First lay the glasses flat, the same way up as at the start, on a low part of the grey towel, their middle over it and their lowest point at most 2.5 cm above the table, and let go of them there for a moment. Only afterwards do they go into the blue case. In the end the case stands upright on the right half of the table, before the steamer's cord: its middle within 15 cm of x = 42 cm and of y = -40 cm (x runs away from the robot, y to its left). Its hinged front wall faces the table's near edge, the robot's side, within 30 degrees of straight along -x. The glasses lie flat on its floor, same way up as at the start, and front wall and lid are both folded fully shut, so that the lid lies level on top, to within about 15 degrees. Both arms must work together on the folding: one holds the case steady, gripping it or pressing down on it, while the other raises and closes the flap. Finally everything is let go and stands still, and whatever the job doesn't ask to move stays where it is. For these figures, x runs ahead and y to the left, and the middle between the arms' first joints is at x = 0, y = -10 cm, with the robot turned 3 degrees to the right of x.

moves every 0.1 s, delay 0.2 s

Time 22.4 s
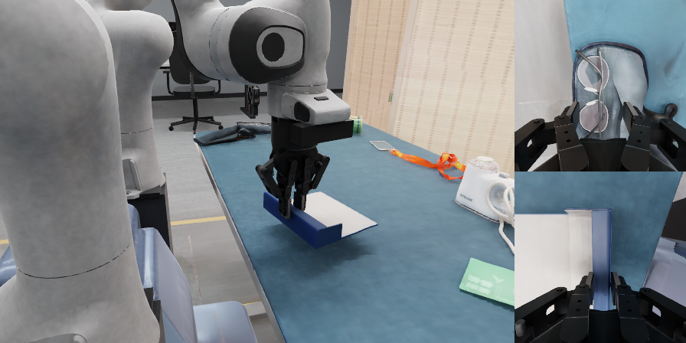C522 R515571382501600500416500445019e455423335 L495573582503599490520490403050e447445500

R518495492500468501490
R517496492500468500490
R518497492500468501490
R519498492500468501490 L501505500498500502487
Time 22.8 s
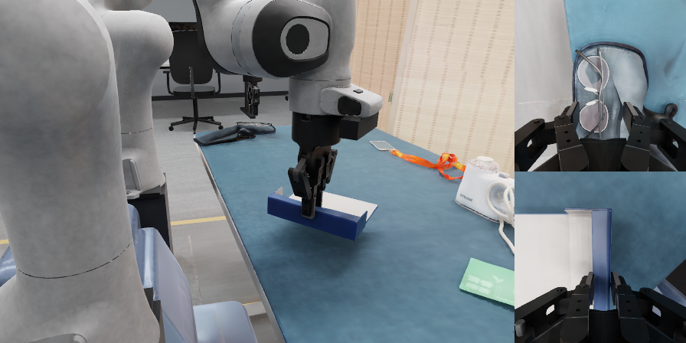C522 R523569379501600500451500413019e457423334 L495573582503599490520490403050e447445500

R519499492500468501490 L502509500497500503487
R518499492500468500490 L502515501497500504479
R517500492500468501490 L502518501498500503488
R518501493500468501490 L500515500499500502488
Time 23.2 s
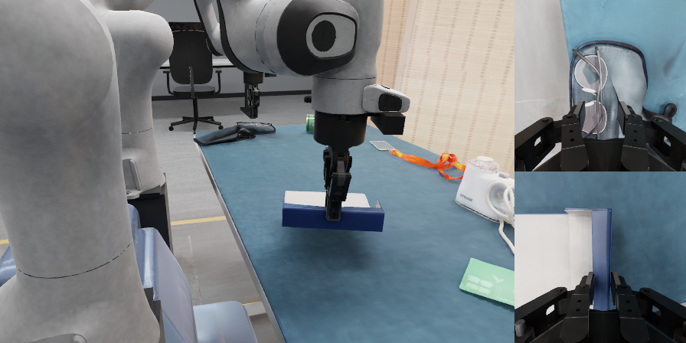C522 R531568376501600500497500400019e462423334 L495575581501599487520487403038e448446502

R519502493500468501490 L500511501
R519502492500468500490 L500505501
R518502492500468500490 L500504500
R518503492501468500490 L500503501
